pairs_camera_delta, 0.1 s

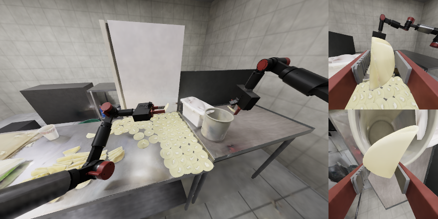R 471 9 622, 4 74 68, 0 -68 74, 39. L -8 -1 540, 99 -9 -6, -1 50 -86, 39. Base. Camera 583, 0 -87 -50

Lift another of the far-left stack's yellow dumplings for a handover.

R: grip=-1 | L: position x=+0 y=+0 z=+0 rotation rx=-0.1 ry=+0.0 rz=+0.1 grip=-3 | base forward=+5 left=-8 turn_left=+1.0
